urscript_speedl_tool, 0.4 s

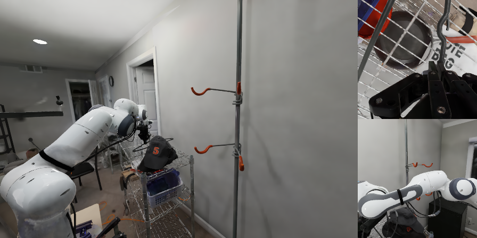R -320 378 1100, 1 100 3, -93 0 37, 7. Camera 444, -1 15 99, 100 4 0

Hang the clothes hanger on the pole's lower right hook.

speedl(in_tool([0.057, 0.037, -0.138, 0.01, 0.00, 0.00]), a=5)
rq_move(254)
